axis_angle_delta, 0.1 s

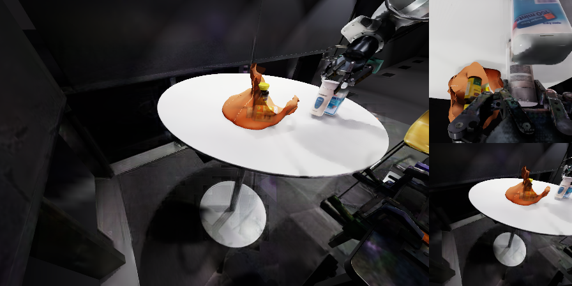R 510 -95 104, -1 67 -74, -100 -1 0, 44. Camera 288 515 259, 65 -44 -62, -53 -85 4

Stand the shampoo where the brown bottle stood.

position: 0.3 -0.2 -1.6; rotation: -1.00 -0.02 0.09 0.3; gripper: 0.4
